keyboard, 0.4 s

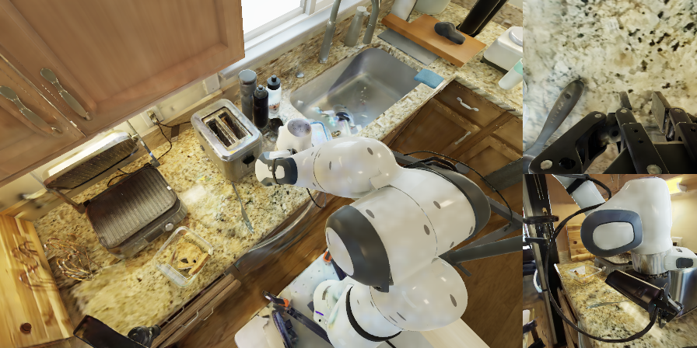R 73 870 481, -10 98 17, -74 5 -68, 27. Camera 938, 0 89 46, 100 0 0

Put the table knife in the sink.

> a34 f2 s33 e4 j1 x1
